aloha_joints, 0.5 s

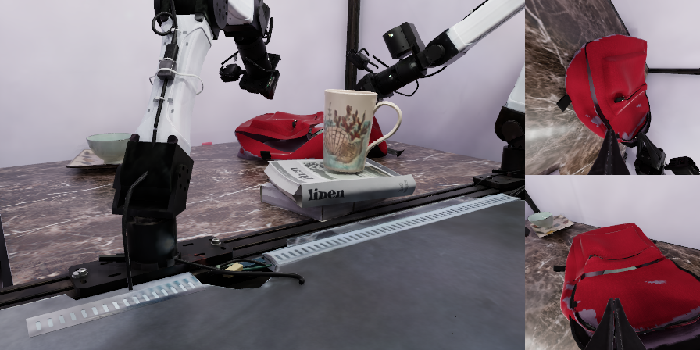R joints 26 74 37 9 1 0, 363 -246 152, 81 34 -48, 39 -92 0, 4. L joints -45 124 112 -31 3 -77, 413 -29 174, 46 -56 -69, 32 -62 71, 0. Camera -552 563 269, 83 -49 -25, -51 -86 -1
[-0.793, 2.167, 1.951, -0.547, 0.058, -1.352, 0.00, 0.460, 1.299, 0.642, 0.161, 0.012, -0.008, 0.04]

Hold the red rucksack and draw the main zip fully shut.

[-0.791, 2.175, 1.928, -0.520, 0.028, -1.357, 0.00, 0.601, 1.267, 0.642, 0.107, 0.171, 0.083, 0.00]
